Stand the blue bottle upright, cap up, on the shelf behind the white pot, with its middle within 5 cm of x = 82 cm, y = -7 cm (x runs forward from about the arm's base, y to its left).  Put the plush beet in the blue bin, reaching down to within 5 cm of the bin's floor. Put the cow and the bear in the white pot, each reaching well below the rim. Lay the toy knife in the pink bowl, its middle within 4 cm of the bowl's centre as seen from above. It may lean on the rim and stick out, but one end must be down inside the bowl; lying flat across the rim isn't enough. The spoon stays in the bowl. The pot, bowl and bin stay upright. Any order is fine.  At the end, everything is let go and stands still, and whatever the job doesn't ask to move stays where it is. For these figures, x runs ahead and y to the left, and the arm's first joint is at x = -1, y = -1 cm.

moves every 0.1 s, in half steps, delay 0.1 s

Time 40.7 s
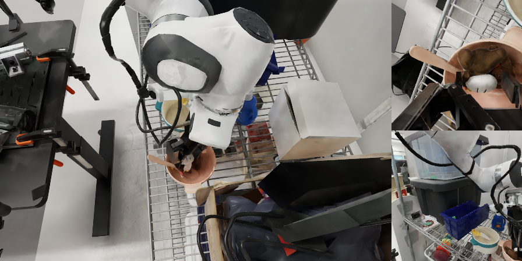C563 R494642302471594481577535553054e404534335

R491498502
R490496504
R493498504
R496500504
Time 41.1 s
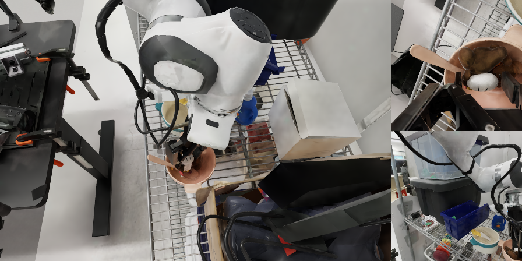C563 R494642302472594481578534553054e404533335

R498502504
hold
hold
hold
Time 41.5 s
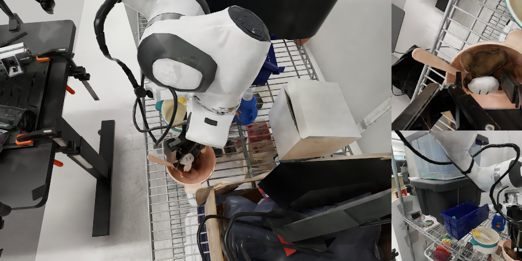C563 R493642302471594481578534553054e404532335

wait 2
R503500500500500497460
R503500500500500497460
R501500499500502500460
R497498500500502500460
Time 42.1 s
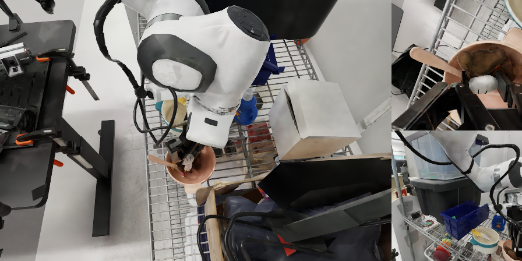C563 R494642302472594481578534553036e404531335

R497458500500502500467
R497420500500502500469
R497384506503502500469
R492360512507504502470
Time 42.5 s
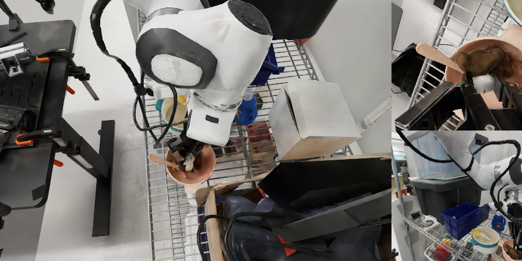C563 R495638302474595481578533553030e403529335

R490392542521512502490
R489436567534518501490
R492486592547524501490
R494520597552528501490
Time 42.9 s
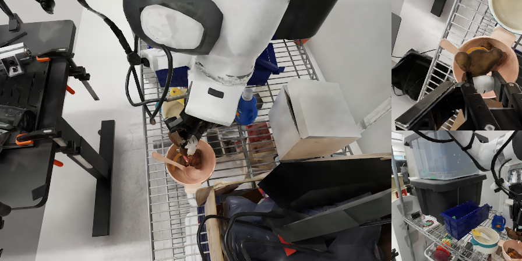C563 R496622307475596489582527551030e401520334

R497532592552530501490
R501530581547528501490
R504526570540524502490
R503518551530516503490
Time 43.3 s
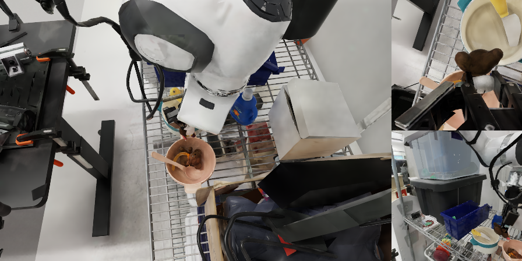C563 R496625319476596514588515545030e401520330

R505514544524514502490
R507510543522512504490
R508508541522512504490
R508508536521510502490
